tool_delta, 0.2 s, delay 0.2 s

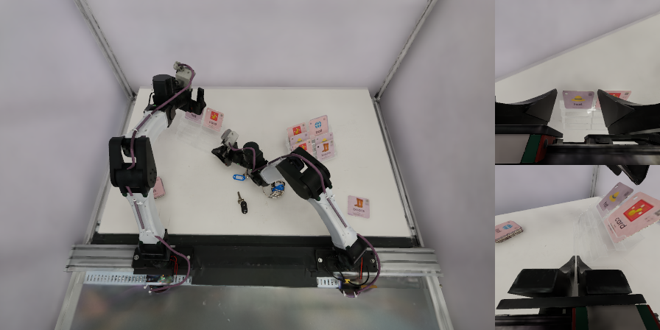R -139 902 589, -88 5 47, 47 -2 88, 0. L -218 787 756, 39 44 81, 89 2 -45, 90. Camera 941, -1 87 50, 100 1 0

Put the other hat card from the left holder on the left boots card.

R484493500501495502500 L486497514500503501501
